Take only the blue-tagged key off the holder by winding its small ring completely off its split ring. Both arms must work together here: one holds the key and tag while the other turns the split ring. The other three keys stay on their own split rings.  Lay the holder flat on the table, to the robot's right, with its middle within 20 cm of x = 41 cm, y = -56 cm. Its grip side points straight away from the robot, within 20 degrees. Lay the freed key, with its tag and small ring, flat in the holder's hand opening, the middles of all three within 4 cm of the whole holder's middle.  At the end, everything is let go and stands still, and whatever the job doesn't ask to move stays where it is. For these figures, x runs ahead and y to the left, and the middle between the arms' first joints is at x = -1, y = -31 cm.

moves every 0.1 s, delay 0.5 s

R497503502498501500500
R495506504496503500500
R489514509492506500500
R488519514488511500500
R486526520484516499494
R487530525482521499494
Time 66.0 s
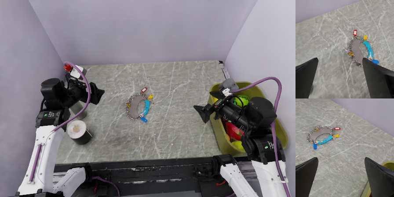C556 R550632343442516580578484560085 L437644365542526587590497458085

R495522522486521500495
R497518522488523500500
R495512521489523501500
R488512522487523502494
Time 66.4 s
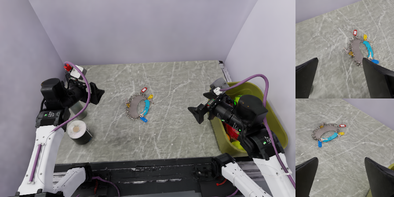C556 R542638345441525576576488563084 L437644365542526587590497458085

R482513522486522503494
R489508519490519503500
R489511517489518503500
R488506516490518503500
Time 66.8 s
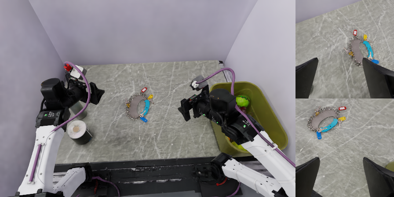C556 R537651351455545577585494553079 L437644365542526587591497458085

R480508520488519503494
R476517521485520502494
R485514514488517502500
R486512513488517502500
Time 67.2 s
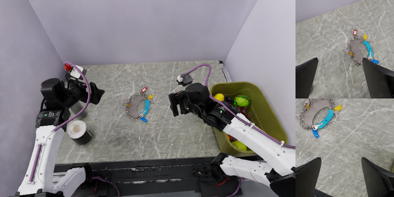C556 R531661356469560574591498540074 L437644365542526587591497458085

R485510513488517502500
R478514518486518501495
R477523519483519499495
R485518511487515499500
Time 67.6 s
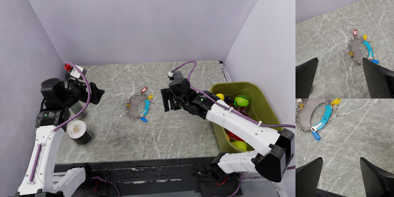C556 R522669362480572567596502526068 L437644365542526587591497458085

R486516508487515500500
R485513508486515500500
R478516514483517501494
R475525515480517500494
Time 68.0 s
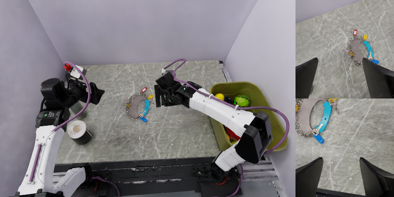C556 R514678368491583556599504510064 L437644365542526587591497458085

R486522504483514499495
R491519503484514498500
R493515505485514498500
R490514512488512499500
